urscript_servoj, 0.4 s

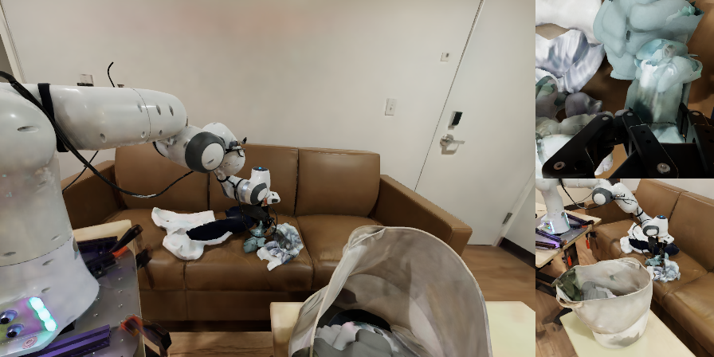R joints 22 88 4 -53 -9 149 4, 679 313 82, 12 6 -99, -43 90 0, 38. Camera 156 -459 722, 53 77 -36, 83 -55 7
servoj([0.3808, 1.5309, 0.0765, -0.9222, -0.1510, 2.5956, 0.0687])
rq_move(145)

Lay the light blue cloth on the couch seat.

servoj([0.3815, 1.5337, 0.0739, -0.9209, -0.1395, 2.5940, 0.0619])
rq_move(255)
